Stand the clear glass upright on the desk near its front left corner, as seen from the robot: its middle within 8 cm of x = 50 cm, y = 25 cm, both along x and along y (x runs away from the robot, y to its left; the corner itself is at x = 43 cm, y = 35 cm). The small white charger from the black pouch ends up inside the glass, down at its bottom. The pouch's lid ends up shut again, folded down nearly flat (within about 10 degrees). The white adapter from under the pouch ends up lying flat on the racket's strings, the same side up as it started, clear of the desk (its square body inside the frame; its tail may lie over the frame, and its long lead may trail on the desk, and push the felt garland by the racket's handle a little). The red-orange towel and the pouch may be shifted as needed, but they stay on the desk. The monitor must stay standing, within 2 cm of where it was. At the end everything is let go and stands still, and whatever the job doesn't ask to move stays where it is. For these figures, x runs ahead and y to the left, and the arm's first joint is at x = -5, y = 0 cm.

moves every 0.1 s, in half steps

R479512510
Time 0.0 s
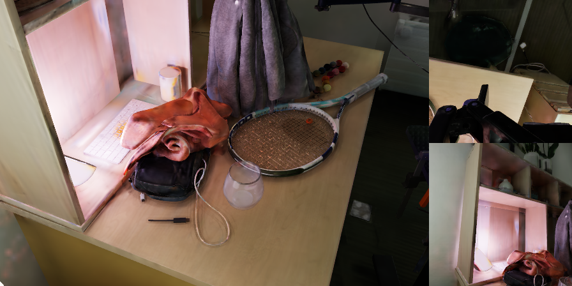C541 R596600378493597479487478403087e717529419

R458526518
R434538529500498500493
R418548538501496498493
R412554541502496497494
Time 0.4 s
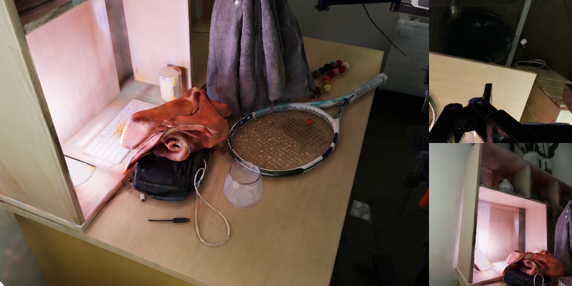C541 R589605382492597478487477404080e711526418

R407552540502496497500
R404548538502496497500
R401544539502494497500
R422530528502494497500
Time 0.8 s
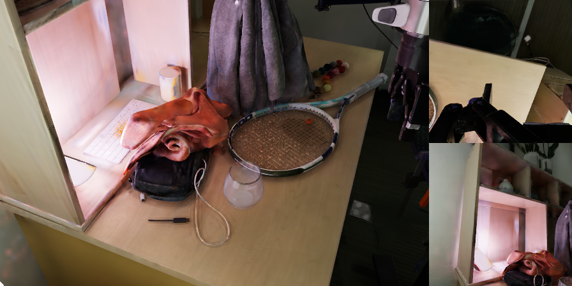C541 R580612386493597478487477403080e699521416

R422532528502496497491
R418534531501496498491
R410538537501496498493
R426530531
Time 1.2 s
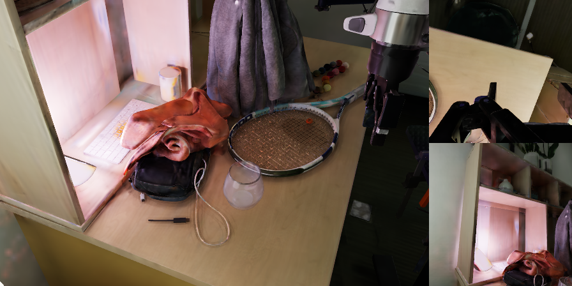C541 R569618391494597478488477403070e686517416

R422534533502494497496
R417536532503494499500
R408542536503494499495
R424534529
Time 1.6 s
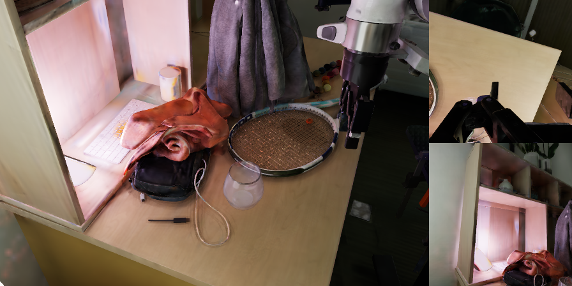C541 R561623394495597478489478403066e676516416

R420536532501496498495
R416538534503496499495
R407542540
R424534532
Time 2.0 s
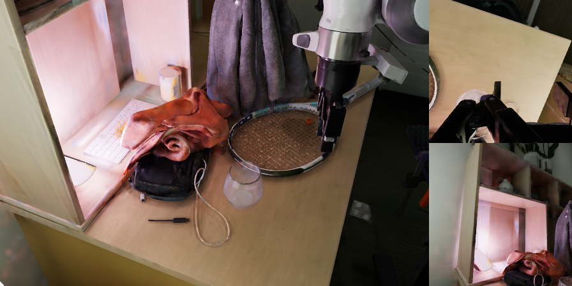C541 R551629399496598478489478403061e662517416

R422538533501494498500
R416540534501494498500
R406542539
R422534533
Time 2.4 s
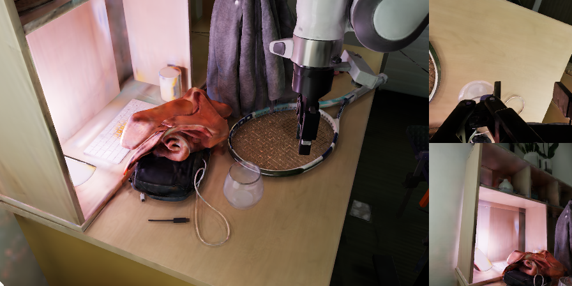C541 R542635403497597478490478403061e651519417

R419538533503496499491
R416540534503494499491
R407544538503494499492
R422536533
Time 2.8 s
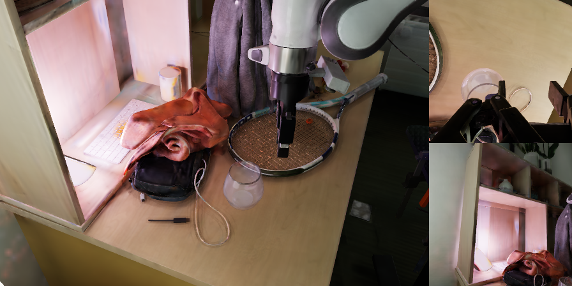C541 R533640407498598478491478403052e640523418

R422538533
R427536532
R430532531
R436528530
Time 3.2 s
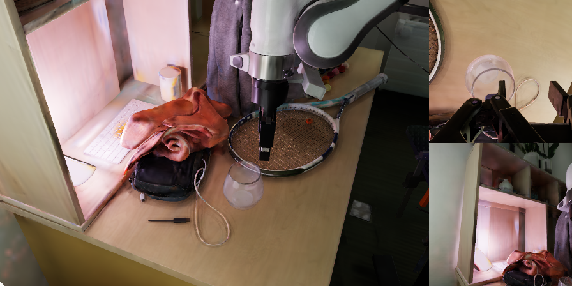C541 R524645410498598478491478403052e632527419

R443522525
R451518521503494499494
R459514519503494499494
R465512518503494499495
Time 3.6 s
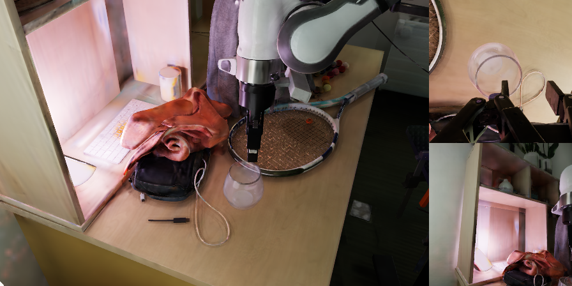C541 R519648412498598479492479403046e627530420

R470510517
R472508518
R473508516
R475508517
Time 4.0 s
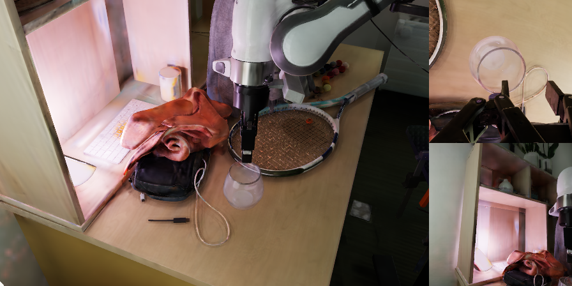C541 R516650413497598479492479403046e624532420

R481504514
R485502512
R488500511
R491498511
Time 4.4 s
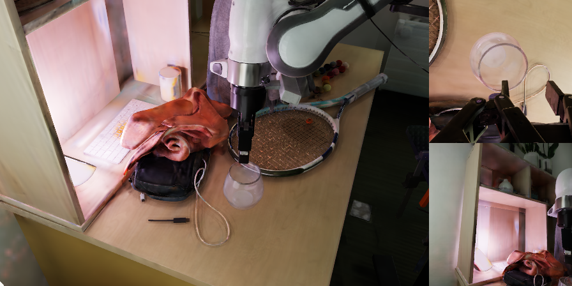C541 R515651414497598479492479403046e623533420

R493498510
R493498510
R495498508
R494500506
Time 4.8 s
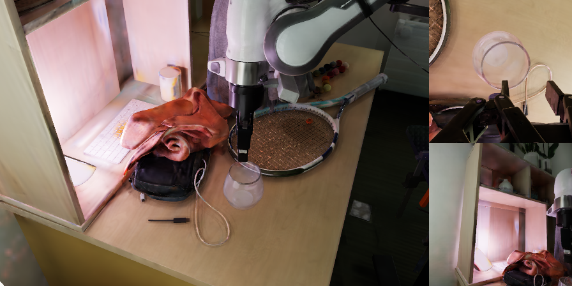C541 R514650415498598480493479402046e622534420

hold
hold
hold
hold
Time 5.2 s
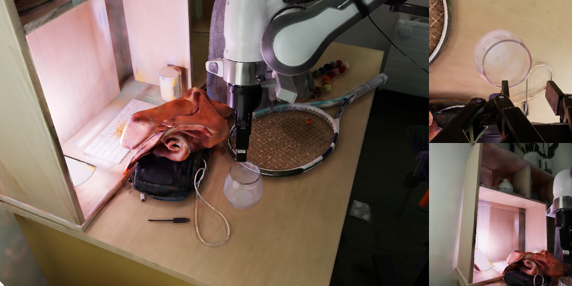C541 R514651415499598480494480402046e621534421

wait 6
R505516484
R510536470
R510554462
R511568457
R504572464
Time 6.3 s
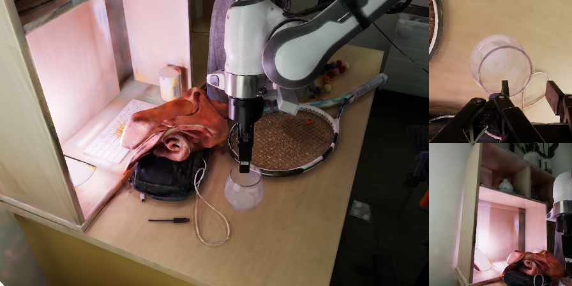C541 R515657411501598480496480402046e619536420

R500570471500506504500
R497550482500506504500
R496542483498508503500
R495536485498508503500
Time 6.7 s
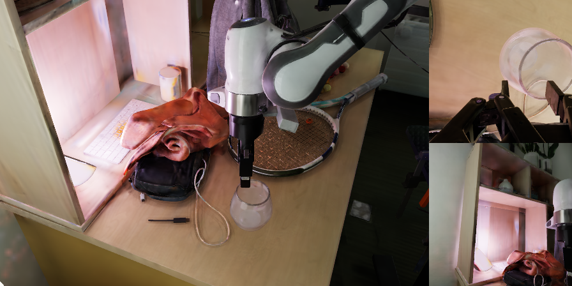C541 R516664409501598480496480402046e616539419

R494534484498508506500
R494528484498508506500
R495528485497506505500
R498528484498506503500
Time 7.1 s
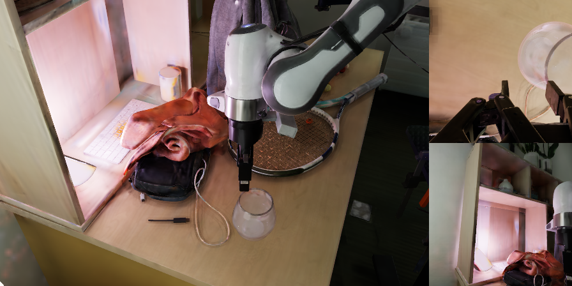C541 R516667408501598480496480402046e615540419

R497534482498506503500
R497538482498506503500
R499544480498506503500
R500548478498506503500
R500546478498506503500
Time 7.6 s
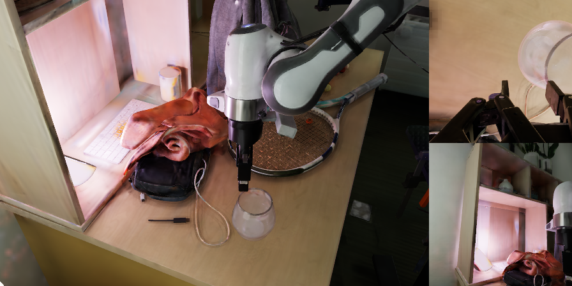C541 R515667408500598480496480402046e615540419

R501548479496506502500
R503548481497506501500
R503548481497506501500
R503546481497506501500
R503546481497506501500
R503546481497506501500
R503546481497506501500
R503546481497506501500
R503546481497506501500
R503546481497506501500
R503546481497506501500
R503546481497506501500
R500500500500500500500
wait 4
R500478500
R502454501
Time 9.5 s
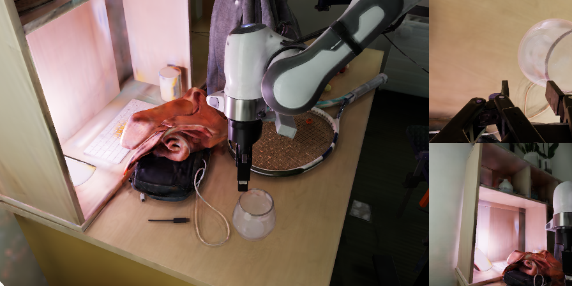C541 R515666408500598480496480402046e615540419

R508444477
R517442451
R524456425500504500500
R532474406500508500500
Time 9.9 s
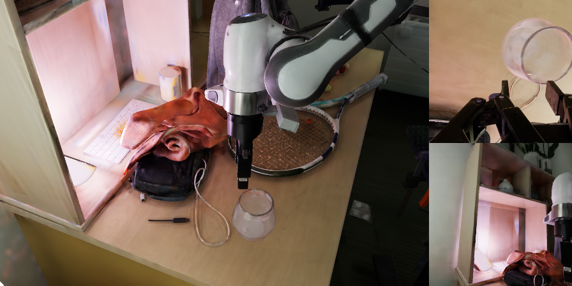C541 R514660403500598479498479402046e618537417

R535488420500508500500
R536500426500508500500
R532508428501510503500
R524506451501510503500
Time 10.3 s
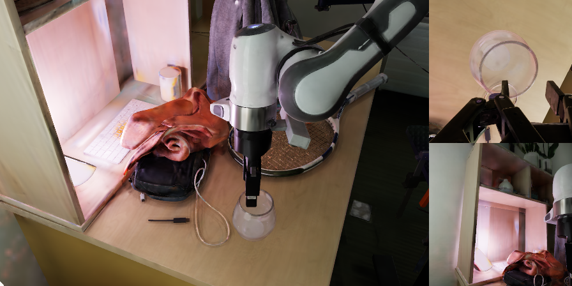C541 R518659391501598479497479402046e619536414

R519520463500510504500
R513530473500508504500
R510528485500508504500
R504536486500508504500
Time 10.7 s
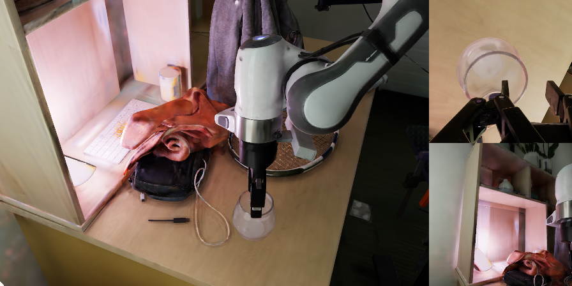C541 R520663386501598479497479402046e619537412

R500538486500510504500
R498540484500510504500
R500534486500508504500
R500530486500508504500
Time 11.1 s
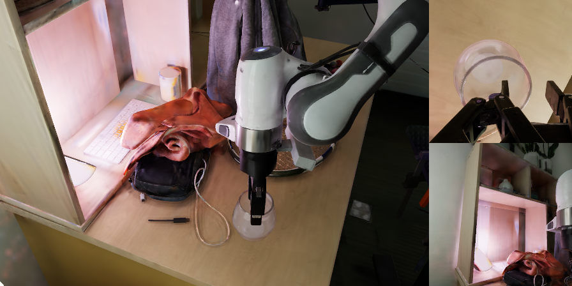C541 R520667385501598480496480402046e617538412

R499524487500508504500
R499522487500508504500
R497522486500508504500
R497524486498508503500
